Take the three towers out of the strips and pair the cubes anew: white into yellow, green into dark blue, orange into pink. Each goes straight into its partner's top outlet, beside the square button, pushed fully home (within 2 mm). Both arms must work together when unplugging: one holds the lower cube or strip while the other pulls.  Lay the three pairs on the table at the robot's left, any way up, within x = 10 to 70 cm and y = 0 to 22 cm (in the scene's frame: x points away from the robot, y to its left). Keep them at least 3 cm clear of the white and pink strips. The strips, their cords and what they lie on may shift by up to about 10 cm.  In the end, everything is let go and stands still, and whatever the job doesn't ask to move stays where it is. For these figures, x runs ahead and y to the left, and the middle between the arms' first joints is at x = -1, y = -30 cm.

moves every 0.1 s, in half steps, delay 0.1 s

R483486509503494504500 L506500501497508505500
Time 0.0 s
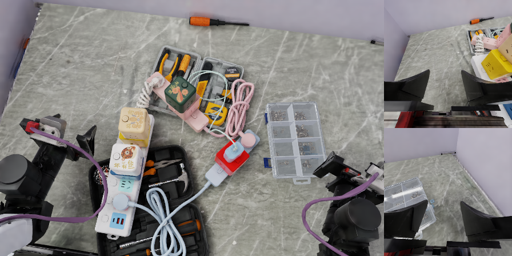C572 R592673287549521585587499450089 L427670312524519595596511473089

R465472520505490507500 L512500500495516507500
R444452531510484513500 L518498501492526511500
R432432543517480516500 L525488504494534513500
R431424552517480517500 L526478510496536515500
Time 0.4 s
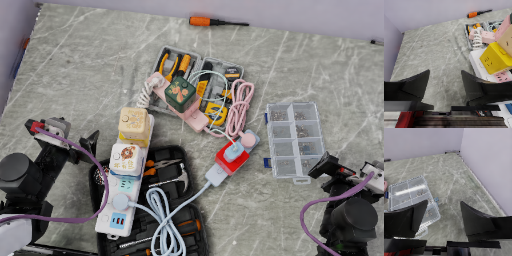C572 R587671288543522587589501455089 L429673310529525592594511467089

R429426548515480518500 L528476510496538515500
R426432544513478518500 L529482503494540515500
R424434541511478520500 L526484500492540515500
R442446532511484516500 L520484499496532511500
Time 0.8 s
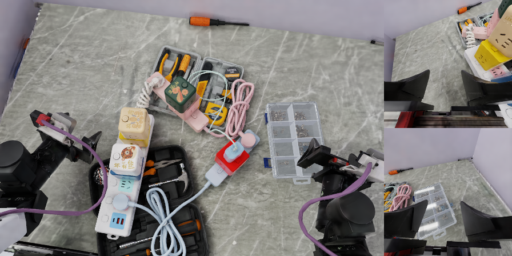C572 R577662294532519593593510466089 L431672311541531586587515453089

R440442530509484517500 L518484499495528509500
R433438527509482517500 L516484497497526509500
R424428531511480518500 L516480499499526508500
R424422529511480520500 L516474497499532508500
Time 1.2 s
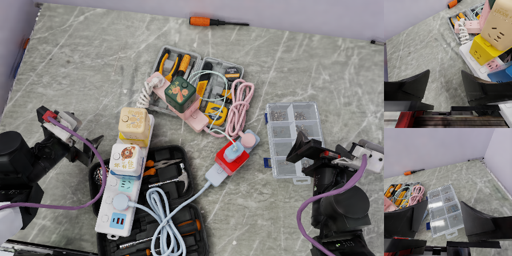C572 R567657298522519596595517474089 L434673309549537579580516443089

R429430522509482519500 L519472493497536509500
R428436516507480519500 L520470489495542509500
R423436511505480519500 L523470482493548509500
R416432508504478522500 L523476478493544507500
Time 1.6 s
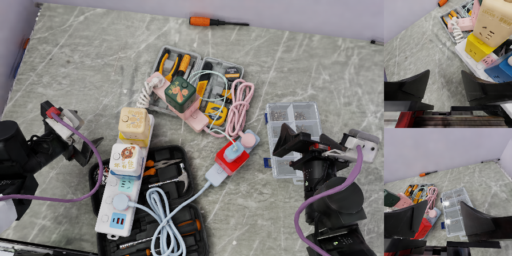C572 R557650300511518598596525484089 L435671309557542570571518432089

R412428504504478522500 L520480474493538505500
R409428503502478522500 L518488473492534501500
R408434497500478522500 L519488467490538502500
R410440494497478521500 L519480467490544502500
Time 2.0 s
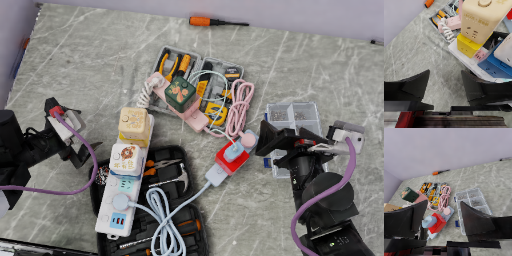C572 R543643301498520598594533496089 L437670306565547559559518421089

R417448489495480519500 L521476466490544500487
R423452488495480519500 L520476462489544498487
R418456483493480519500 L521480456487540496491
R414458480491478518500 L521480452487540496500
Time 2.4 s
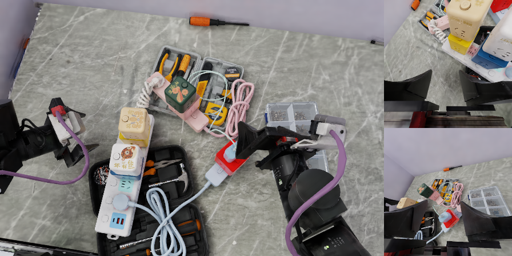C572 R531639299485523596591540504089 L438668304572552545544516412076

R411460478491480518500 L521478454489538494500
R411466476486480516500 L519476454489536494500
R413476476484480517500 L519474454489536492500
R419484473482482513460 L520470450487538492500
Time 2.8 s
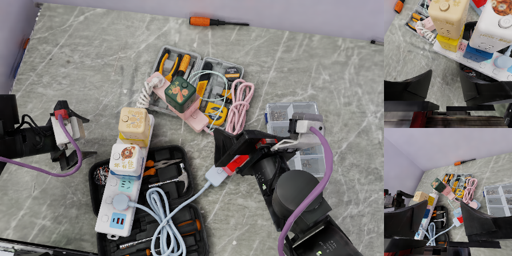C572 R519635295474526593588546511089 L439667300576556533531513406076

R423486472484482513460 L522464446486542490500
R422492468482482511460 L521462440484544488500
R417496465480482511460 L524462435482546489500
R419496464480484511460 L524462435482542489500
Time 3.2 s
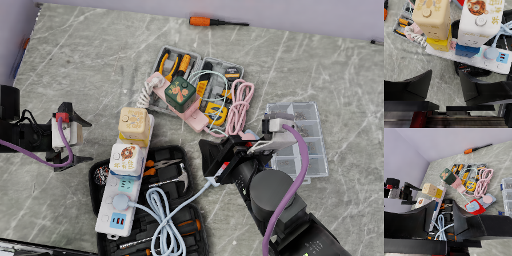C572 R506637289463535586584552516039 L440666295579559514511509401076

R423500464480484511469 L524460435482538489500
R429504463479486509490 L520460438484534488500
R433508464479486507500 L518466450486526490500
R435510464481488507500 L516472461489516492500
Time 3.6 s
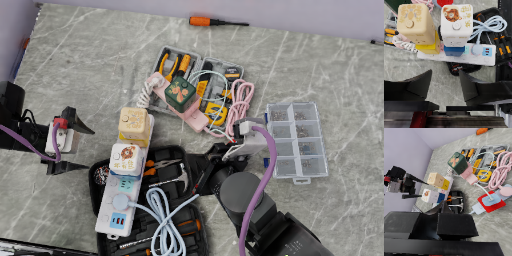C572 R495641283455543578582555517000 L441663290581558498494504400076

R435518460479488506500 L514478471489510492500
R436524456476488504500 L511478478491506493500
R434528454474486504500 L509480482491504493500
R438530453474488504500 L510480486491502493500
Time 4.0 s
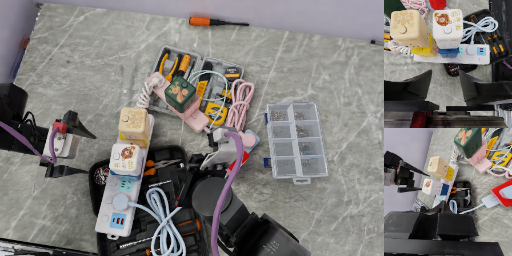C572 R486647276450553568581557516000 L442662287582557493489503401076

R447530458476490504500 L508482487491502495500
R453522463480492503500 L508486489491500495500
R459512472485494505500 L506490489493500495500
R465502481489496506500 L505494493495498495500
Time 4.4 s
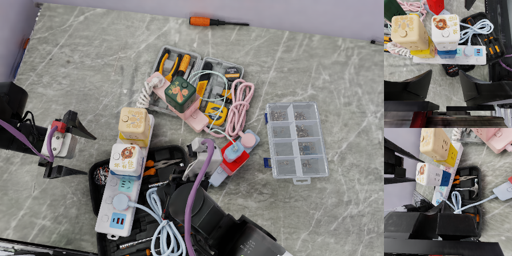C572 R480656268447562558581557513000 L442660286582557490488501401076

R467496485493496505500 L504496499
R472492488495496505500 L502498502
R472490492495498505500 L503498504
R475490494495498505500
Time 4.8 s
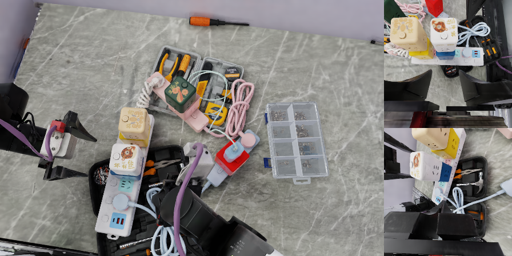C572 R477659265446565553581557511000 L443660285583555489488499401076

R475490496497498505500
R477490494497498505500
R477490494497498505500
R479486495
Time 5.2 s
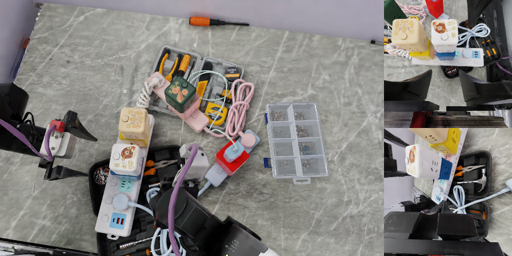C572 R475661263446567550581558510000 L443659285583555489488499401076

R482484501
R484480503
R485480505
R485478505
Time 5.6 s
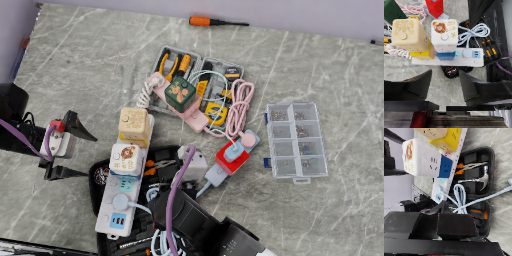C572 R475662263445568549581558510000 L443659285583555489488499401076

R485480505
R487482504
R492488503
R496496503
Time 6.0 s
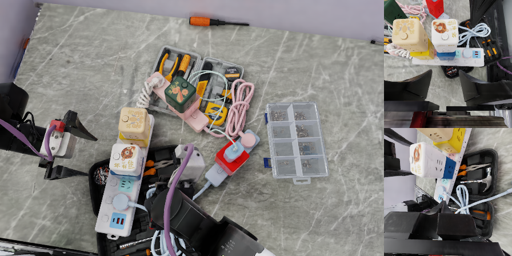C572 R473660263444566550580559511000 L443660285583555490488499401076

hold
hold
hold
hold
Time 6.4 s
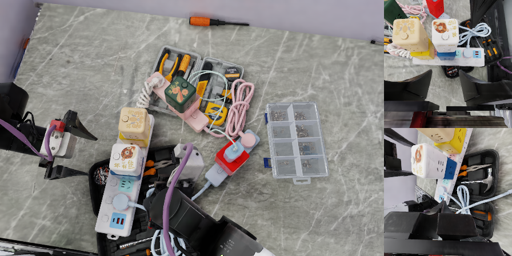C572 R473660263444566550580559510000 L443660286583555490488500401076

hold
R490510512 L510508496499500492500
R477522522500498500500 L519514495497498484500
R463536536 L537524492495498470500
R455542546503496504500 L549534488494496461500
R454538544505496505500 L557536491496498462500
R458532543508496509500 L560532494500498465500
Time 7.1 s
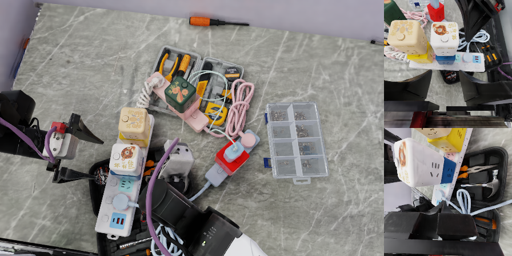C572 R468667266446569547581557509000 L447663284589545490490496401076

R470524537508496509500 L557522499506498475500
R477522534508496509500 L553518502505498481500
R486518529508498509500 L547518502502496488500
R492516526509498507500 L545514505503496491500
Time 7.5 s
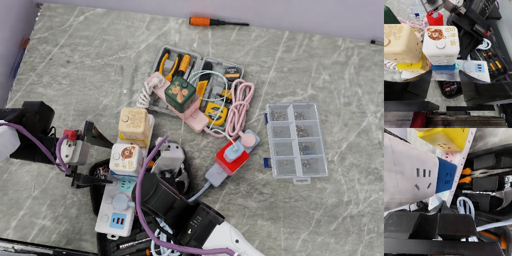C572 R463675269444569546581558510000 L455668282593535489490497401076

R505522515506498501500 L531506505503496495500
R517532507501498494500 L519498507505496495500
R530548497496498487500 L508494509505496495500
R539560492493498483500 L505496503
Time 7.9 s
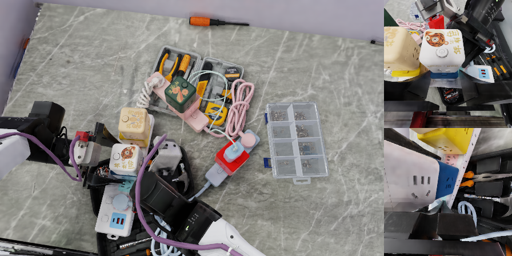C572 R462676270443567547579560511000 L459670283594534491491498400076

R546572486490498477500 L504496497
R554584481488498474500 L503496495
R554582481488498474500 L503496495502500498468
R554582483488498474500 L502496498502502498468
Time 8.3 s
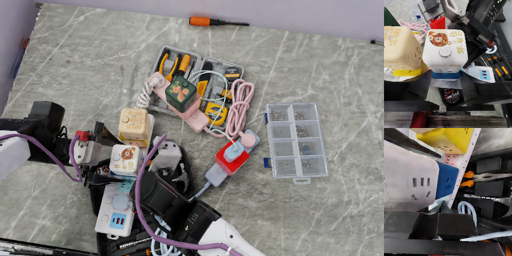C572 R462676270443567547579560511000 L459670283594533492492498400072

R554580483488498474500 L502498500502502500477
R554580483488498474500 L502498500500502500485
R554580483488498474500 L502498500500502500485
R554580483488498474500 L502498500500502500485
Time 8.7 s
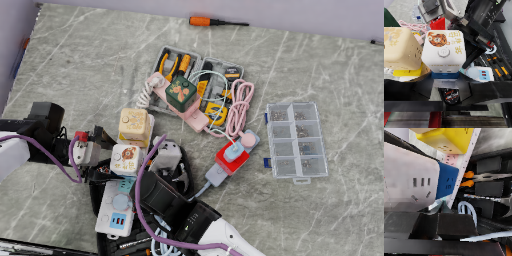C572 R462676270443567546579560512000 L460669283594532492492499400060

R554580481488498474500 L504488501501500496490
R554580481488500474500 L507476505503500491490
R554580481488500474500 L509466507504500485490
R554580481488500474500 L512456510505500483490
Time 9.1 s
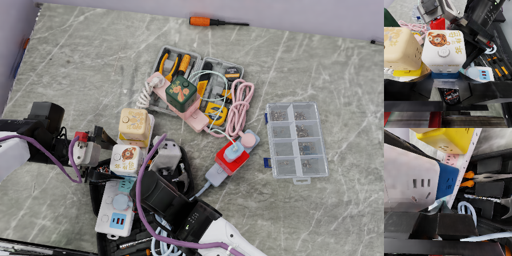C572 R462676270442567546579560512000 L460669283594532492492499400060

R554580483490500473500 L514444512507498479490
R554580483490500473500 L516434514504498477490
R554580481489500471500 L516424514504496475490
R554580481487500472500 L516418514506496475490
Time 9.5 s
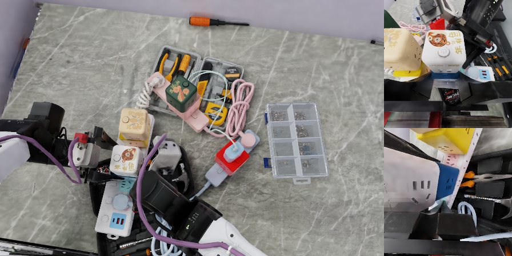C572 R461676270442567546579560512000 L460669283594532491491500400060

R554580481487500472500 L517414516506496475490
R554580481487500472500 L517414516506496475490
R556580481487500472500 L517408516506498475490
R556580481487500472500 L517404516506496475490
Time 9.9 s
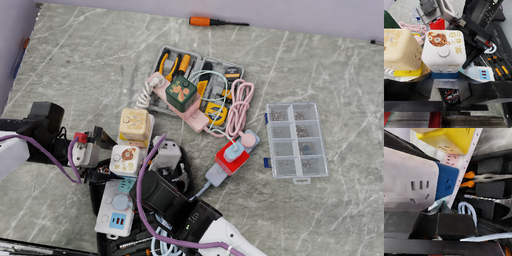C572 R461676270441567546579560513000 L459669283594532491491500400060

R556580481487500472500 L519398515506496473490
R556580483487502472500 L518402513508496472490
R556580483487502472500 L514428512506498477490
R556580483487502472500 L510456509500498486490
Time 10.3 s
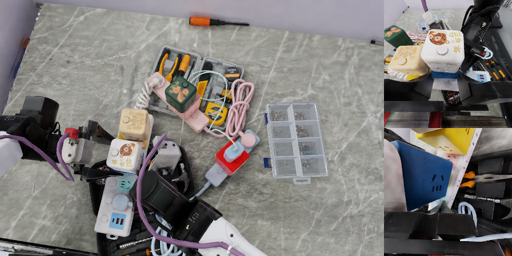C572 R461676270441567546579560513000 L461661284596528493492503400060

R556580481487502472500 L505470507498498490490
R556580481487502472500 L506474509501498492490
R556580483487502472500 L506474509501498492490
R556580481487502472500 L506474509501498492490
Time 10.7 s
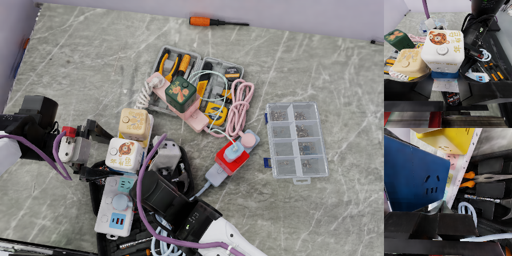C572 R461676270441567546579560513000 L461658284597525493492503400060

R556580483487502472500 L506476509503498491490
R556580481487502472500 L503482506501500494490
R556580481487502472500 L500488502
R556580481487502472500 L500494502
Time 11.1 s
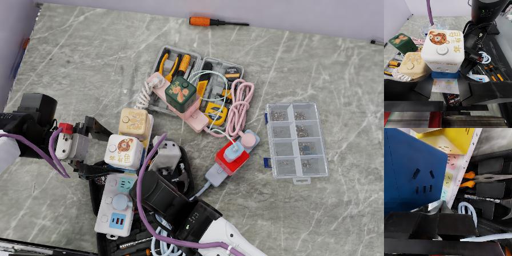C572 R461676270441567546579560513000 L462656285597522493493503400060

R556580483487502472500
R556580483487502472500 L498506498
R556580481487502472500 L498508498
R556580481487502472500 L498506498
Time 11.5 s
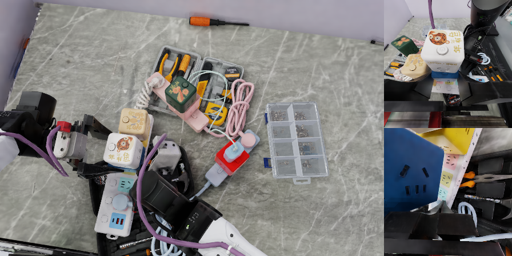C572 R461676270441567546579560513000 L462654285598521493492503400060

R556580481487502472500 L498506500
R556580483487502472500 L500506500
R556580481487502472500 L500506500
R556580481487502472500 L500506500
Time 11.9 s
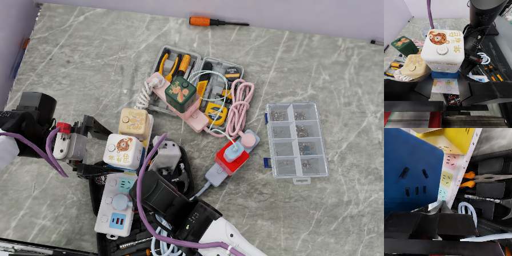C572 R461676270441567546579560513000 L462654285598521493492504400060

R556580481487502472500 L498506500
R556580483487502472500 L498506500
R556580483487502472500 L500506500
R556580481487502472500 L500504500
R556580481487502472500
R556580481487502472500
R556580483487502472500
R547558488492502477500
R536536496495502485500
R527508502499502492500
R517480507504504499500
R515476508
R530452497
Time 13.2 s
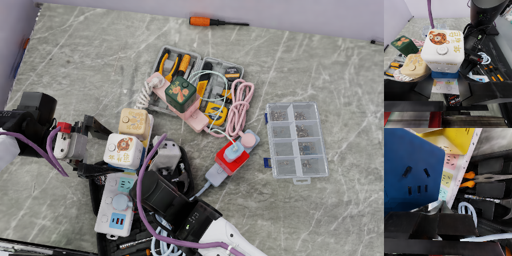C572 R461676270441567546579560513000 L462655285598521493492504400060

R542428485504504501500
R544424485504504501500
R544406485509500505500
R544404487511498506500
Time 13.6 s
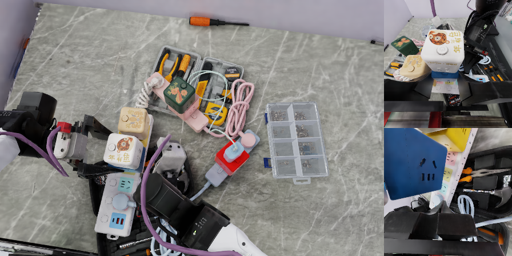C572 R465672268442568545580559512000 L462655285598521493492504400060

R544416487509496505500
R545410491511490506500
R542404495513482508500
R530426497513484506500
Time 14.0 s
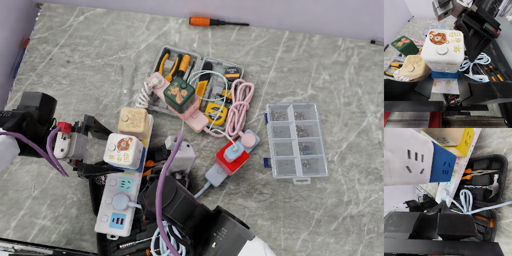C572 R470659266440565546578560516000 L462655285598521493492504400060

R520424501515482508500 L499484494500498500490
R511420504516478512500 L496464488500496498490
R514400510523470515500 L494456473501490496490
R517374519530464520500 L491452457503486491490
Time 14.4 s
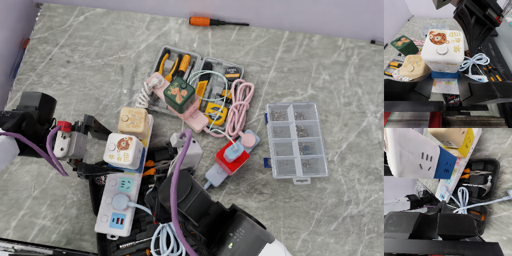C572 R474655265438565543577559522000 L462654285598521493493502400060

R515372518532462521500 L494458452500482490490
R510380513531462519500 L500464465498480488490
R509400507531462517500 L517472503494482487490
R511414504531460513500 L531476531494486487490
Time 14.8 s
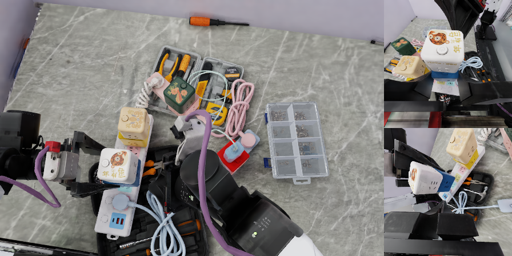C572 R477644269429558540571561537000 L461650277598521500500503400060

R513420508532460513500 L529476542496492488490
R512418512535458515500 L522476535503496491490
R508424513535460515500 L508478527507496495490
R506434511535462515500 L503486518508496499490
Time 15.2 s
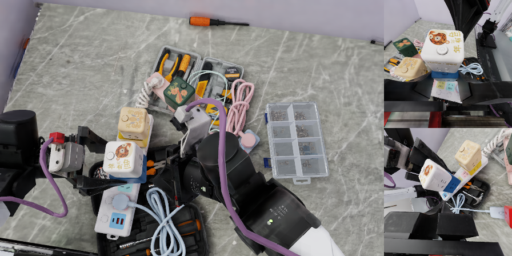C572 R480637272421553532561558554000 L464648279599516505506496400060

R506448513534460513500 L502492512508498499490
R507456519536458512500 L502494510508498501490
R506460521534460513500 L501496508508500501490
R503462520534462513500 L501496506506500501490
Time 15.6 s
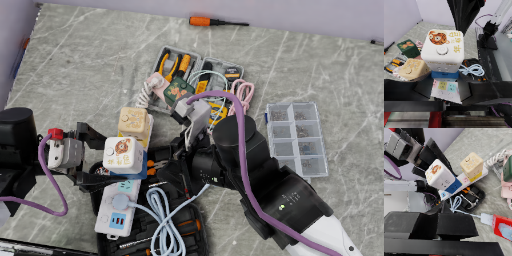C572 R482634275415547524549553569000 L465647280599515507507497400060

R503462516535460517500
R503462518539460518500
R503462520540460520500
R504460522542462520500
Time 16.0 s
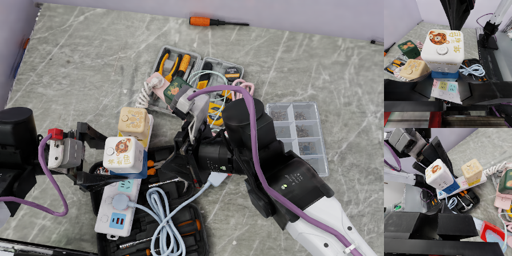C572 R483635278411543515536547580000 L465647280599515507507497400060

R499456518544464521540
R501454516544464521540
R502452514547464525540
R505452515551462526540
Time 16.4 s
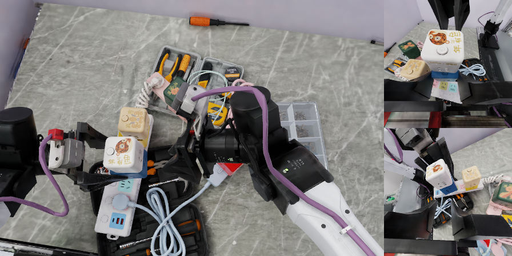C572 R484635280407537507522538590039 L465647281599515507507498400060

R504452512549464527540
R503452508547468525529
R496454503545470525507
R492454501545470525500
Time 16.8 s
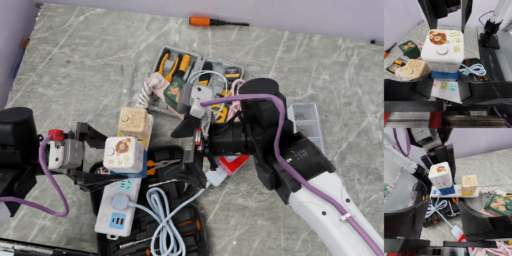C572 R485634282404529500508524597082 L465648281599515507507499400060

R486460500538476520500
R484470501529482516500
R482474499520486513500
R479472497518488511500
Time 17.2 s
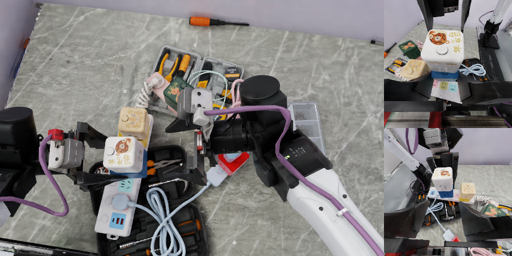C572 R484632283403524496499513599083 L465647281599515507507499400060

R477472494516488512500
R477470494516490512500
R478468491516490512500
R485468492514492510500
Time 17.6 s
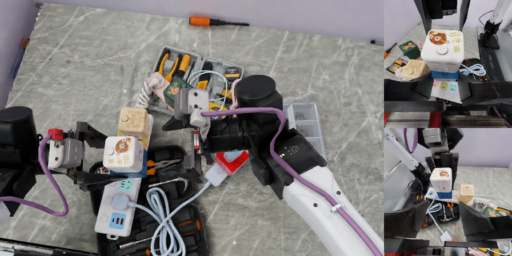C572 R482633284403522495497510600083 L465647281599515507507499400060

R491472493510492509500
R493474493507492507500
R492474491507492507500
R492474491507492507500
